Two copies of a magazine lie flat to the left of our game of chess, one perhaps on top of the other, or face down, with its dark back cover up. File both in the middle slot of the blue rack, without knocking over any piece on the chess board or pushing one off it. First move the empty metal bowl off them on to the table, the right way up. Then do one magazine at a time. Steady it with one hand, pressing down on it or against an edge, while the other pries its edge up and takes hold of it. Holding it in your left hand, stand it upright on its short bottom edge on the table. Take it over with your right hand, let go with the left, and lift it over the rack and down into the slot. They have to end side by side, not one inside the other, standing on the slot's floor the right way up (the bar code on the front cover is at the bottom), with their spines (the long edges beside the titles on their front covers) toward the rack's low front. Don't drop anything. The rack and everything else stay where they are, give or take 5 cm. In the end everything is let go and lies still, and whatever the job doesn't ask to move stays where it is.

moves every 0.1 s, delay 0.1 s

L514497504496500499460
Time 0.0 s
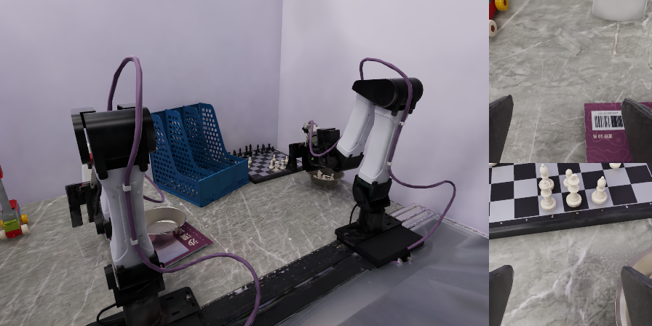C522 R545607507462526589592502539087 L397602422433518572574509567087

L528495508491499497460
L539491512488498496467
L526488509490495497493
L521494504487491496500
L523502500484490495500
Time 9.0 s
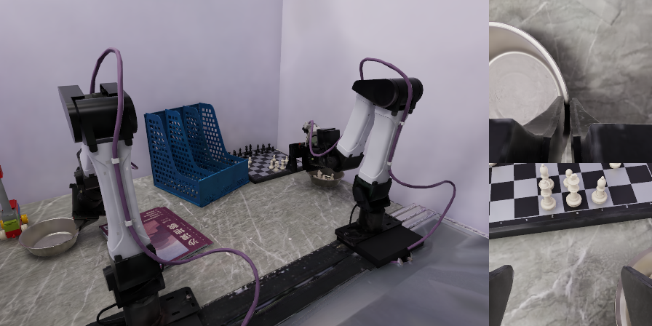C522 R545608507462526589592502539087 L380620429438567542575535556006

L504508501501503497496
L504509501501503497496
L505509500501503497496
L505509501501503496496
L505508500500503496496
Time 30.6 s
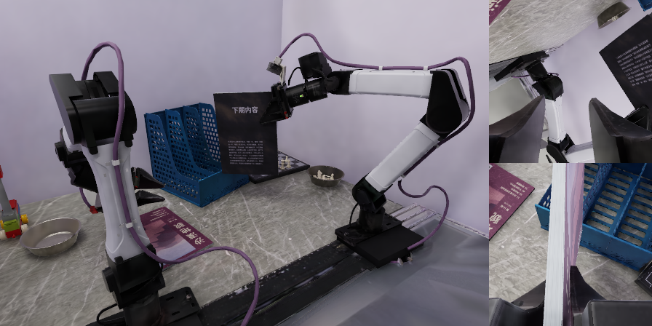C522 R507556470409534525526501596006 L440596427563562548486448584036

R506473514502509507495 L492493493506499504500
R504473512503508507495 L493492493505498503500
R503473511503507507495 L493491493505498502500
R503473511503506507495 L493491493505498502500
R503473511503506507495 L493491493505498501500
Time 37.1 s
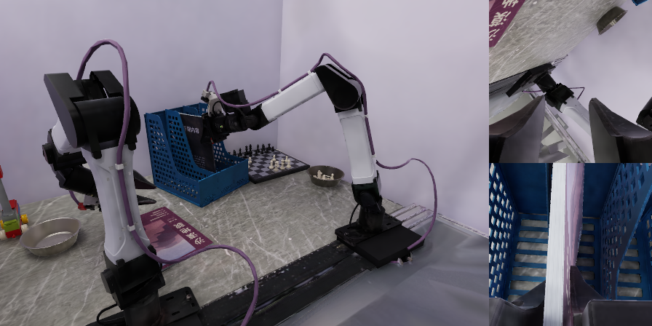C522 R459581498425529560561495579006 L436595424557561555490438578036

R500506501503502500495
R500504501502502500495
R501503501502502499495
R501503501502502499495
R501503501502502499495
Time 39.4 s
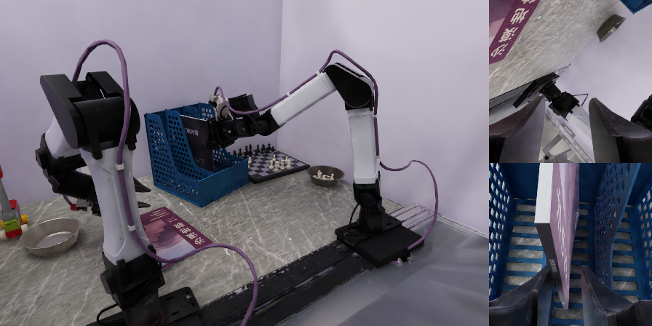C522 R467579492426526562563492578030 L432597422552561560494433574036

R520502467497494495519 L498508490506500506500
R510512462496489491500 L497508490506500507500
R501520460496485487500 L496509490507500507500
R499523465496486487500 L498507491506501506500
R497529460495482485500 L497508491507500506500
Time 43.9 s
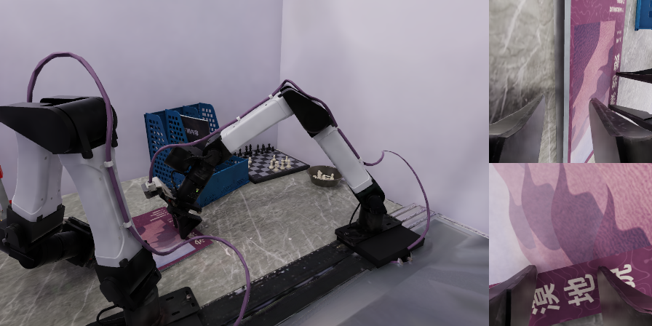C522 R449624423447581476453495588049 L412620407520545587538415536036

R513510489495497494500 L512499500502501496500
R513509492497498494500 L507499500501501497500
R511509494498499495500 L503499501
R511508496499499495500
R510508498499500495500
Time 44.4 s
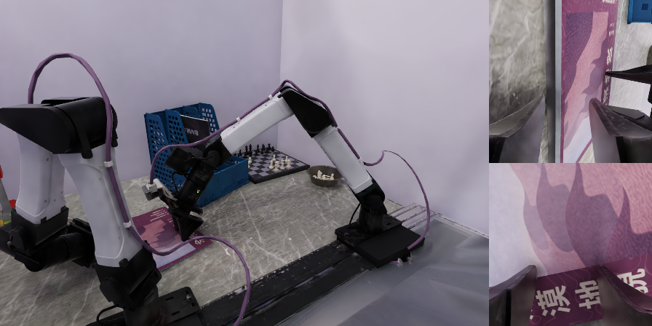C522 R450624421448581472451498587049 L415620408523543587534412534036

R509507498499500495500
R509507498499500496500
R508507498500500496500
R508507499500500496500
R508507499500500496500
R508507499500500496500 L506505498
R508507499500500496500 L512509497
R508507499500500496500 L519509496
R508507499500500496500 L522507496
R508507499500500496500 L519502498
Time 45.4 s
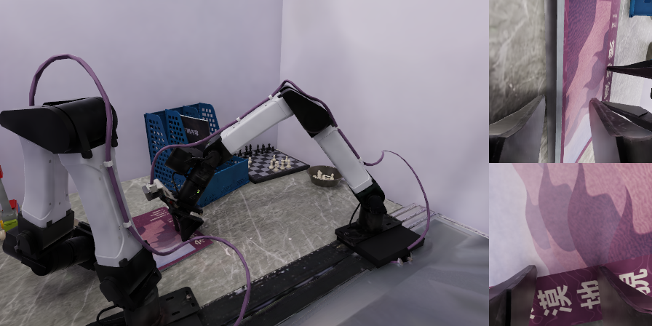C522 R450624421448581472451499587049 L420622407525542587532411534036

R507506499500500496500 L516499498500499504500
R507506499500500496500 L520497497499499504500
R507506499500500496500 L522496496
R507506499500500496500 L518495497498498503500
R507506499500500496500 L509496498498498503500
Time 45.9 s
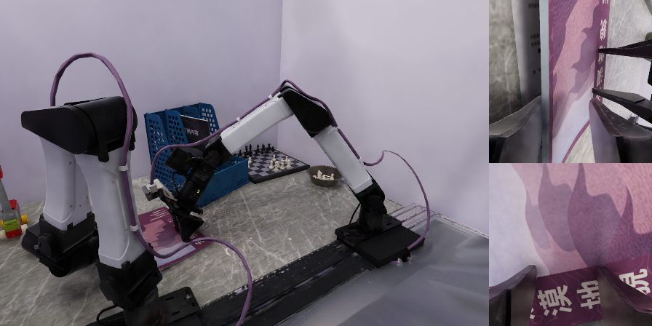C522 R450624421448581472451499587049 L430620406525541588534411531036

R507506499500500497500 L507500500498498502500
R507506499500500496500 L507504501498498501500
R507506499500500496500 L509505501498498500500
R507506499500500496500 L507504502498498501500
R507506499500500496500 L503503503499497503500
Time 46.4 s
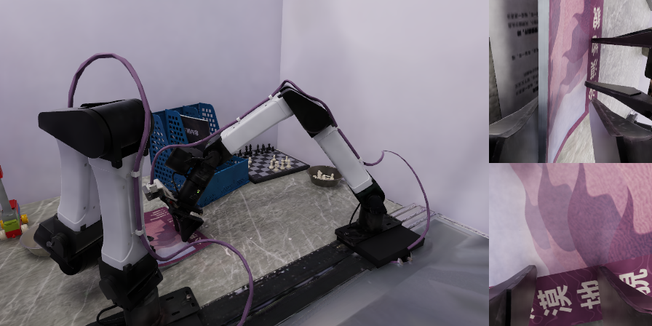C522 R450624421448581472451499587049 L434620406526541588533411532036

R507506499500500496500 L500505503499497503500
R507506499500500496500 L498507502499497503500
R507506499500500496500 L495506501498497503464
R507506499500500496500 L495506501498498503464
R507506499500500496500 L496504500499498503477
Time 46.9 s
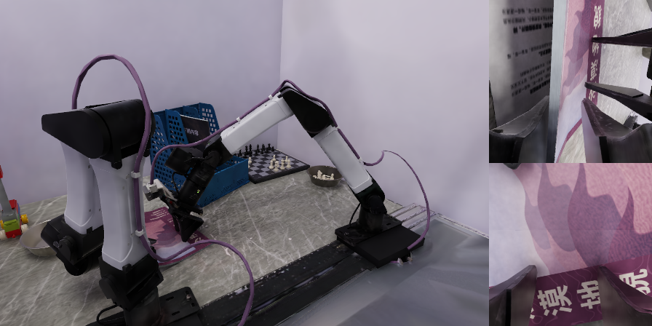C522 R450624421449581472451499587049 L435621407525541588534412532015

R507506499500500497500 L497502501499498501495
R507506499500500497500 L497501501499498500495
R507506499500500497500 L497501501498498500495
R508507499500500496500 L497501501
R508507499500500496500 L497501501
R508507499500500496500 L497501501
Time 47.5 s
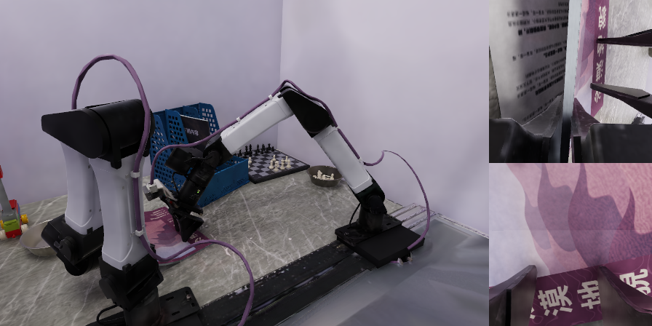C522 R450624421449581472451499587049 L435621407524542588536412532006

R508507499500500496500 L498501501
R508507499500500496500 L498501501
R507507499500500496500 L497500501
R507507499500500496500 L498500501
R507506499500500496500 L498500501
R513493500499500497500 L498500501
R519479502499500498500 L498500501
R524467503499501499500 L497500501499497499495
R532461509498502502500 L497500500499497499496
R531456516498503508500 L497501500499497499496
R528452521497504514500 L498501500
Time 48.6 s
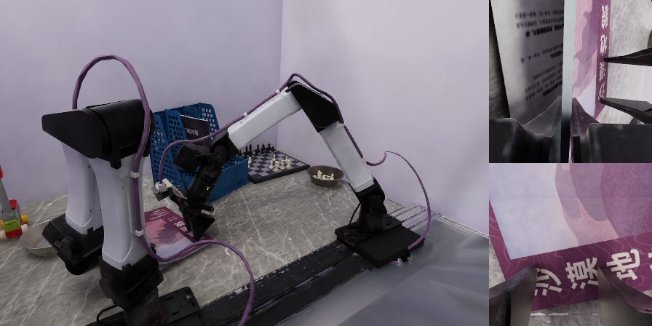C522 R461623420455584469450505586049 L436621407524542587534412533005

R510454522498504516500 L498501500
R507444526498505524500 L498480496493500497496
R508435528497505530500 L500458493487502492496
R509438525498504529500 L501445491484503488496
R496437523499503529500 L507446487482503485497
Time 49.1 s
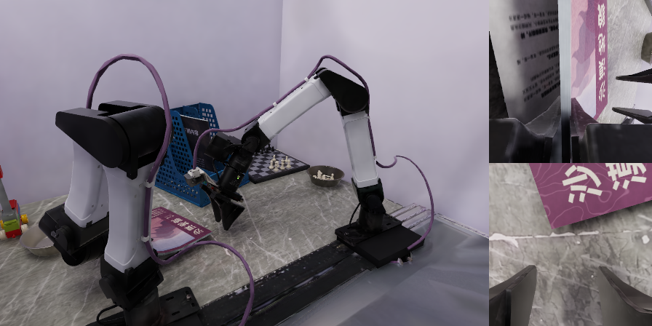C522 R480616425452581466455510588049 L433614408523545586533413537005

R481443518501502527500 L519455481480504479497
R481460513502501521500 L523472481484504481497
R487464513502501518500 L522467484486505483497
R489461516502502519500 L520461487487505485497
R491456519502503521500 L518450489487505485497
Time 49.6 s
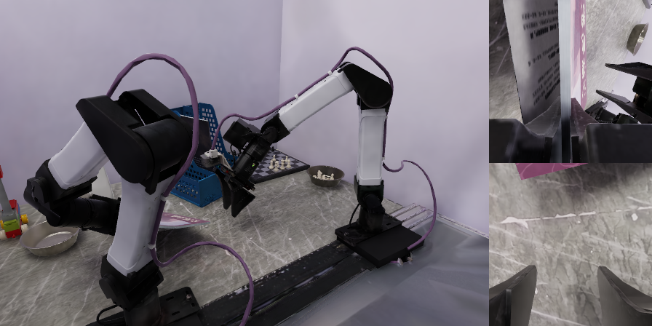C522 R484609427442572463455509589049 L435599404532557575518418554005

R487457517503503520500 L515459491491504488497
R488455517503503521500 L520459493489504486497
R491455517502503521500 L524458493486504482497
R493459517502503520500 L522461495488504484497
R495455519502503521500 L522461500486503482497
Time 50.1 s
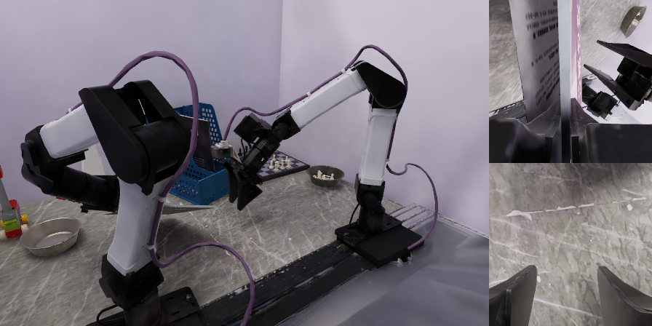C522 R488604429436567463457509590049 L438587403540563566513424564005

R495452518502503522500 L526466502483503480497
R500451519501504522500 L532467507480504477497
R502450520501504523500 L533466512479503476497
R504450519501504523500 L533470518478501476497
R505452519501503522500 L533472523477500476497
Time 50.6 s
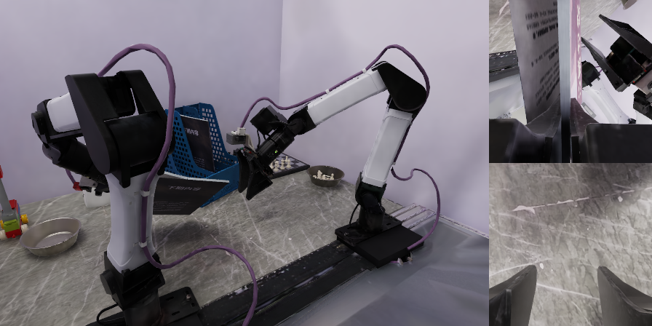C522 R494597433428558463459508591049 L446578406556566550503438578005

R506453518501503522500 L533476528477499476497
R507454518501503521500 L533478532477499476497
R509456517501503521500 L532482536478499476497
R510456517502503520500 L531483539479498475497
R512457517502502520500 L529486540480498474497
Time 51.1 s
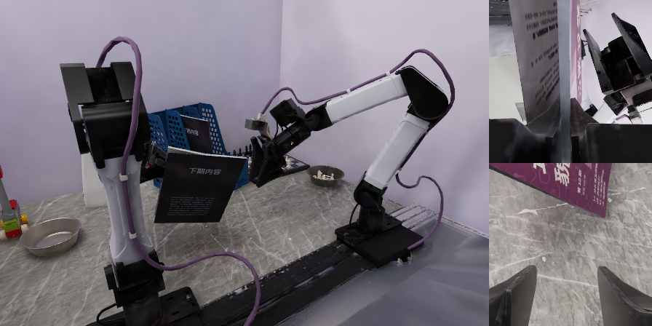C522 R501590437419547463463508592049 L457576417571565528495465593005

R513458517502502519500 L527489539481498474497
R507465513503501516500 L519486530488498479497
R509468511503501514500 L517489525489498479497
R510470510503501513500 L515490520489498479497
R510472511503501513500 L513490518490498480497
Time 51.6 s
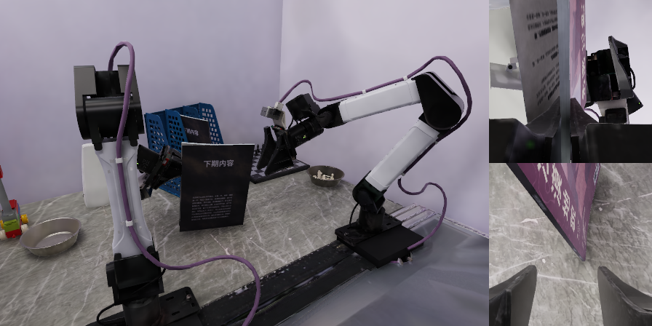C522 R507583440413534464465508593049 L465580428583554514490490599005

R506475511504501511500 L510494513493498483497
R500479507505500509500 L508494507497499488497
R497482506506500508500 L505493503499499491497
R497483508507501507500 L505496503500499492497
R496483508507501507500 L505498502499499492497
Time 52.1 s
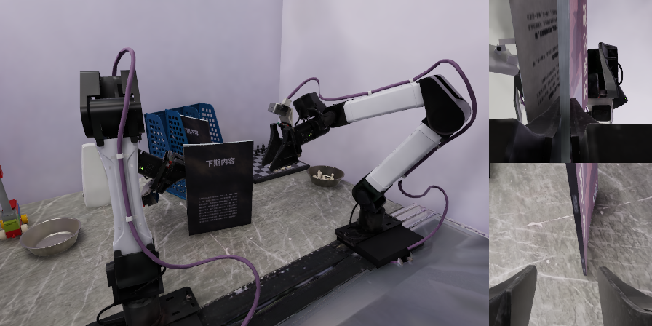C522 R510581441412530464465510593049 L466582431587549512489496599005

R496482509507501507500 L505501501499499492497
R496482509507501507500 L505503501499500492497
R496484508507501507500 L505506500499500493497
R496486507506501505500 L504506500499500494497
R496490505504500504500 L504505499499500495497
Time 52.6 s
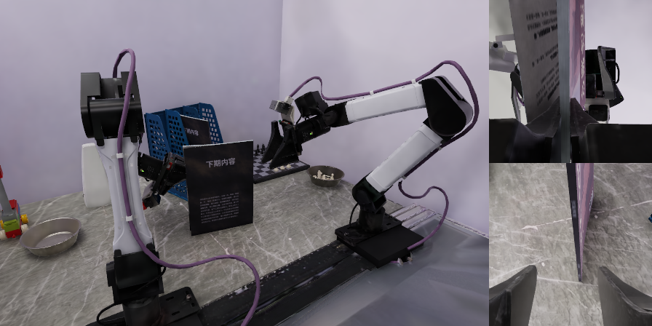C522 R509579442411528465465505594049 L466583431588546513487496599005

R497494503 L504504499499501495497
R498496502 L503504498499501496497
R499498501 L503504498499501496497
L503504498499501496497
L503504498499501496497
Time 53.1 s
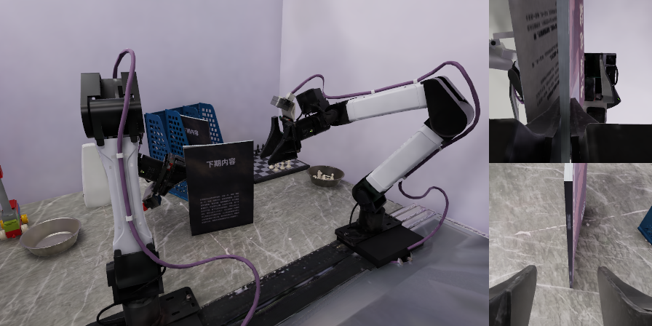C522 R508576443410526466465501594049 L467583432589544514486496599005

R500502500 L503504498
R501503500 L502504497
R501502500 L502504497
L502504497
L502504497
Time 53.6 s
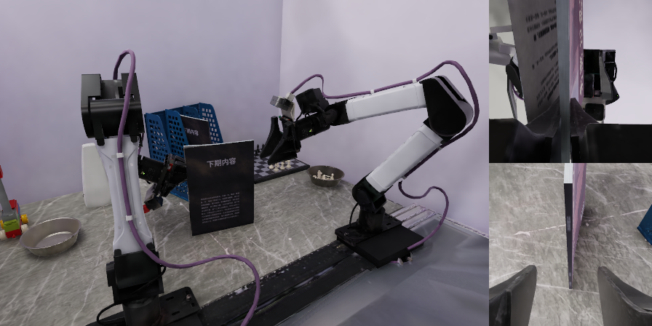C522 R508576443410526466465501594049 L467583432590542514486497599005

L502504497
L502504497
L502504497
L501504497
L501504497
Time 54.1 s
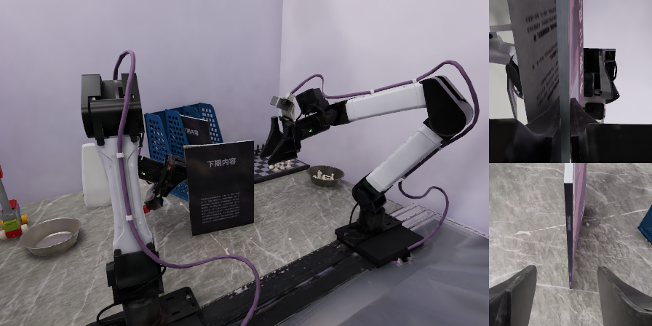C522 R508576443410526466465501594049 L467583432590541514486497599005

L501504497
L501504497
L501504497
R487506496 L501504497
R473512492 L501504497
R463518490 L501504497
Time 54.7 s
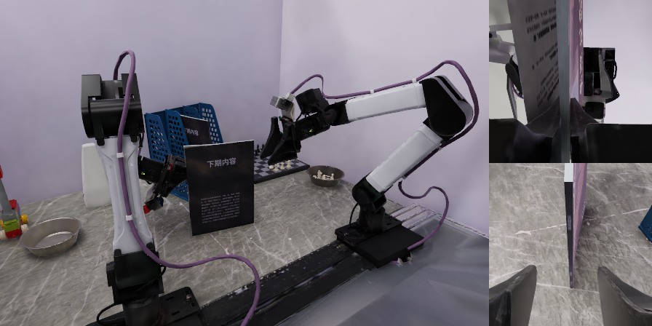C522 R508576443410526465464501593049 L467583432590541514486497599005

R457521490500503499500 L501504497
R456520494500506499500 L501504497
R457515496500507500500 L501504497
R470508500500508502480 L501504497
R482500505501508503480 L501504497
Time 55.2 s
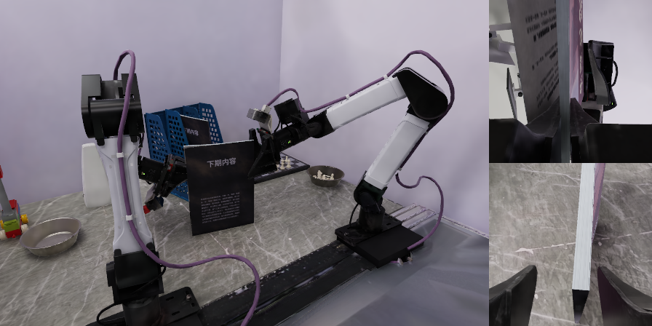C522 R493584435413529460460504591047 L467583432590541514486497599005

R491494508502507504485 L501504497
R494495506501506503500 L501504497
R496497505500505502500 L501504497
R497498504500504502500 L501504497
R498499502500503501500 L501504497
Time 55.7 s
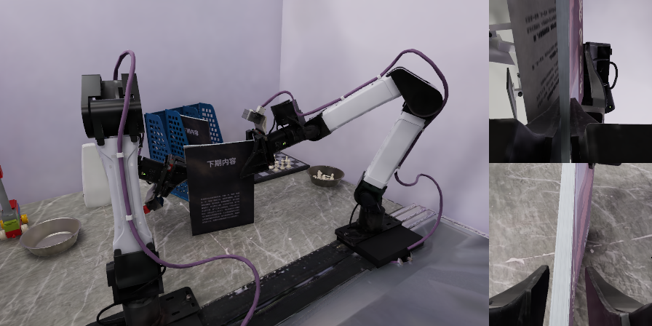C522 R490584437411528465464502593030 L467583432590541514486497599005

R500501500500502500470 L501504497
R501503499500501500470 L501504497
R502504498500500499482 L501504497
R502503498500500499495 L501504497499502502497
R502503498500500499495 L501504497
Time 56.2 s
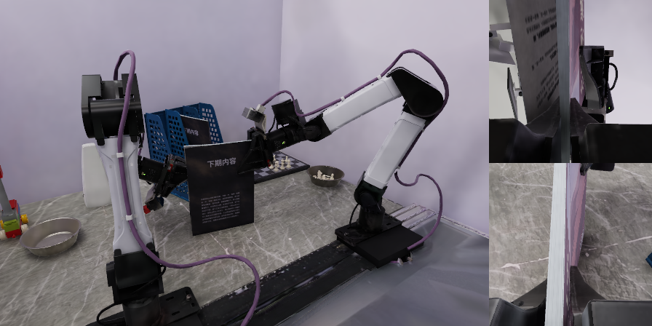C522 R489583437409526467466501594006 L467583432590541514486496599004

R502503499500500499495 L501504497
R502503499 L499501501499501501517
R501503500 L498498505499499501517
R501503500 L484501502499495501515
R501503501 L469500498500491501500
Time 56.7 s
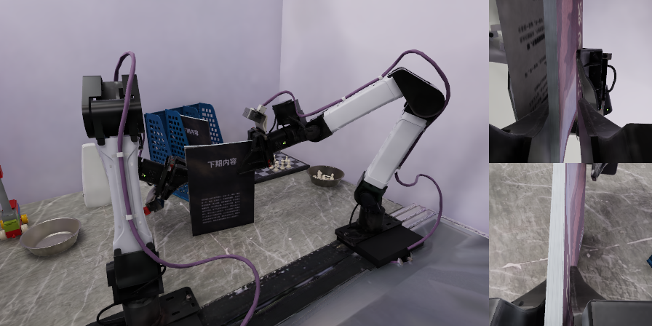C522 R490583436410526466465500594005 L467585432590541514486497599019

R501503501 L467499496500491501500
R501488501 L462501493500488500500
R501473501 L465501491499489500500
R501465500 L470501489498489499500
R501452503499502500495 L472500490499489500500
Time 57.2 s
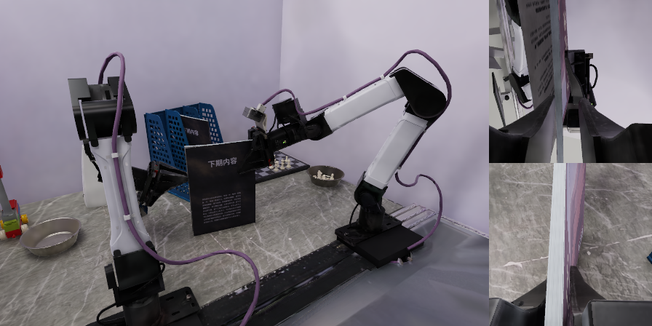C522 R490582437410528467466502594005 L455588431588541525474496597020

R500441506501504503495 L475499489499488500500
R499430509502506506495 L476499489500487500500
R498439507503504508495 L482495492502490501500
R502443513503508507495 L488491497503494502500
R507448520502511506495 L494488500504497503500
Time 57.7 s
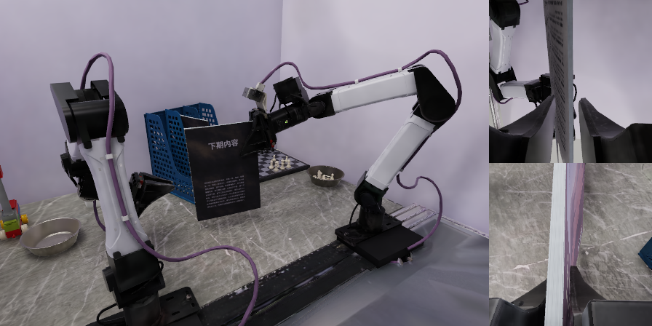C522 R491569438409531472472504596006 L447591427584540535461500592020

R510443527502515505495 L496488501503498502500
R506445523504512508495 L496488501503498502500
R509446525505513509495 L497488500502498502500
R512452529504515508495 L497489500
R513456532504516507495 L497492500
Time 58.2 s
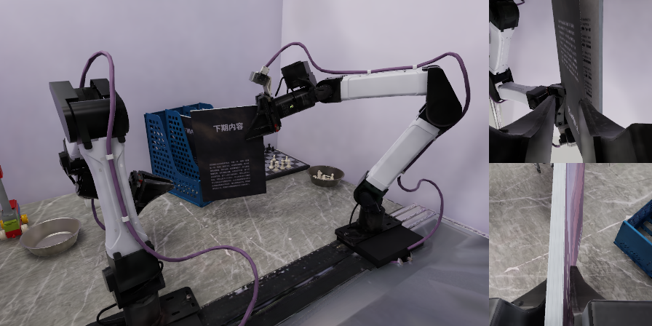C522 R495561446407533487488505599006 L447590427583541537461496592020

R515457538505517508495 L497496501
R517459540506517508495 L498499501
R517462538506516508495
R517463540506516508495
R516463539507516509495
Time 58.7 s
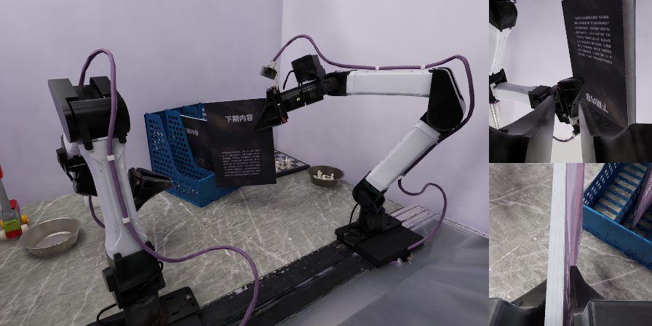C522 R503559460407536509511506599006 L446588426582542538460496591020

R516463539508515509495
R511462529508511509495
R508462525509508509495
R506462521509506509495
R506462523509507509495
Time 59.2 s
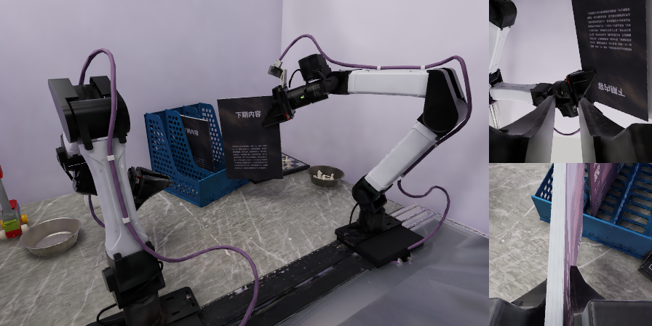C522 R509559472411537525529506596006 L446588427582542538460496591020

R505462522509506509495
R503462519510505509495
R501462517510503509495
R500461516510503509495
R499461515510503509495
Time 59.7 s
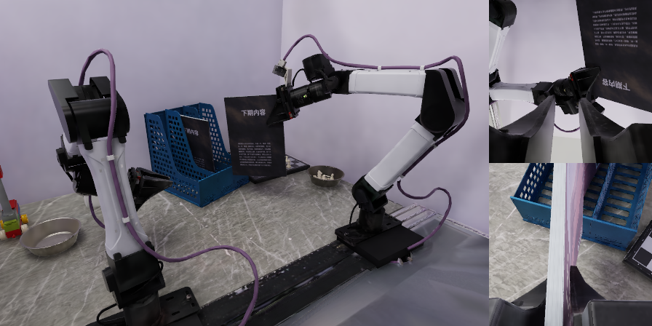C522 R513559477413537532537506593006 L446588427583541538460497591020

R498461515510503509495
R498461516510503509495
R497461515511502509495
R496461513511501509495
R494461511511500509495
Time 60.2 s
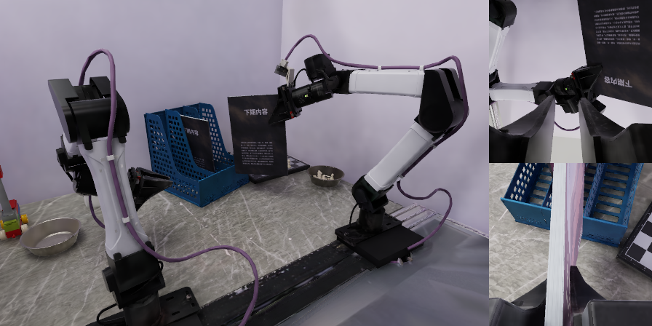C522 R515559480414538535541506591006 L446588427583542538460497591020

R494461510511499509495
R493461510511499509495
R493461509511499509495
R493463508511499508495
R494471505509498507495
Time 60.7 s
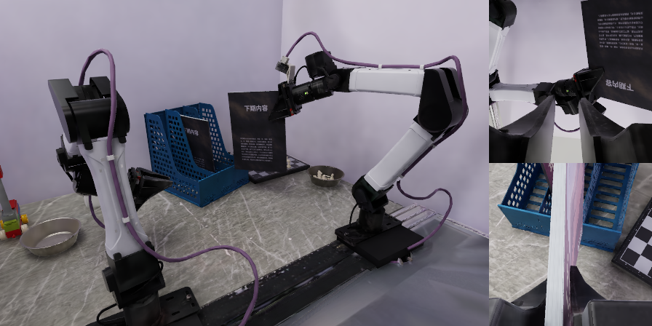C522 R514555481414534537541504591006 L446588427583542538460497591020

R496483502505498504495
R498493500502498502495
R499499499
hold
hold
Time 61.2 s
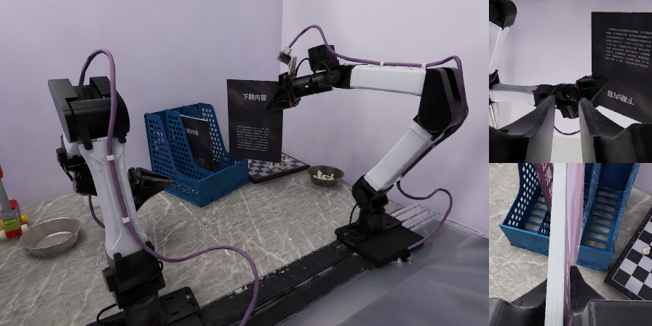C522 R513549483411527538540501592006 L446588427583542538460497591020

hold
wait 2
R487501507500502500495
R474500514500503500495
R462499521500505500495
R470497517501505500495
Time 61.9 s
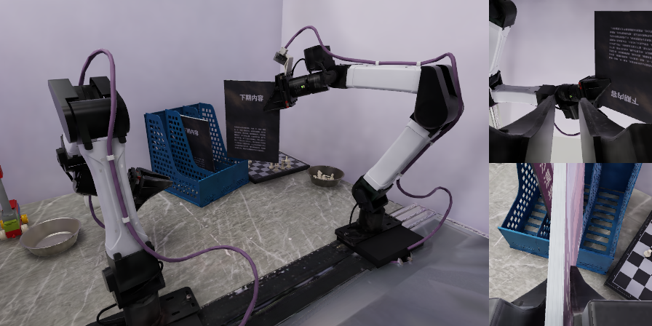C522 R509550484412529537539502592006 L446588427583542538460497591020

R471494516502508501495
R470491514502509502495
R461489515502510502495
R456492518502510502495
R458496521502512502495
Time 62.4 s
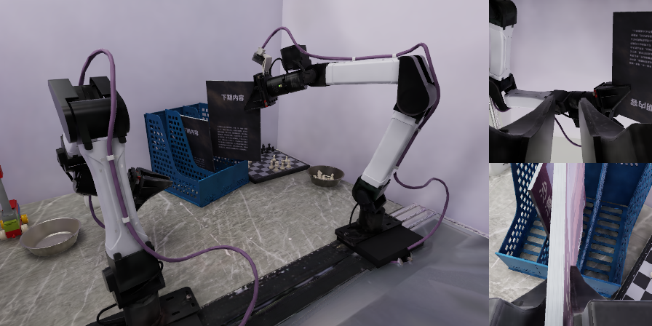C522 R494550488413530539542501591006 L446588427583542538460497591020

R461496524502513502495
R462494526502513502495
R462492528503512502495
R463492529503512502495
R476492521503510502495
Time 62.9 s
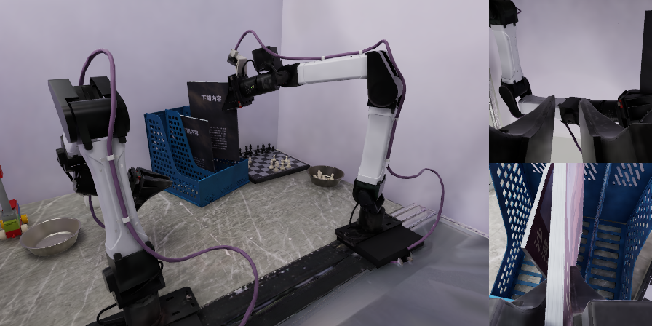C522 R475552497418530548550500587006 L446588427583542538460497591020

R477501519502510502495
R476507517502509502495
R476506516503508502495
R482518511503507502495
R492527505503506501495
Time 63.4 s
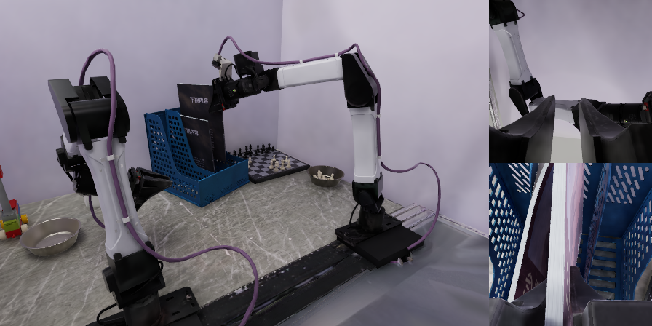C522 R466556502421531553555498584006 L446588427583542538460497591020

R497532502504506502495
R498542500503505501495
R498546498502504500495
R498542498502504499495
R499534498503504500495
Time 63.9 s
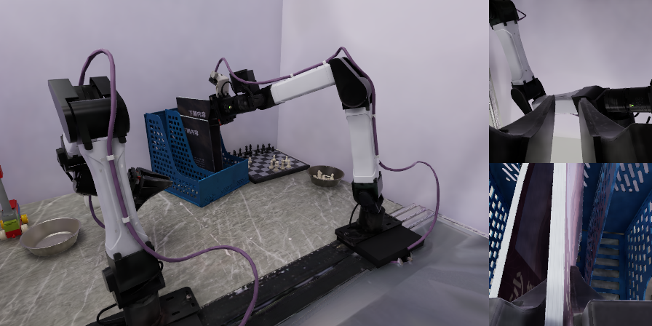C522 R464569503422530555557497582006 L446588427583542538460497591020

R500520498503503501495
R500515498503503501495
R500514498503503500495
R501517497503503499495
R502521496502502498495
